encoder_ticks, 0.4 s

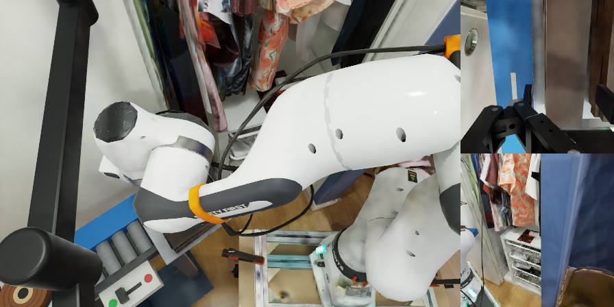R joints 75 -5 4 -132 -4 126 -44, 479 -104 253, -4 -3 -100, -59 81 0, 68. Camera 322 146 968, 1 -45 -89, -100 -2 0
2896,1994,2096,545,2000,3477,1543,68

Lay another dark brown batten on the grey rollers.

2885,1938,2071,476,2027,3516,1479,68
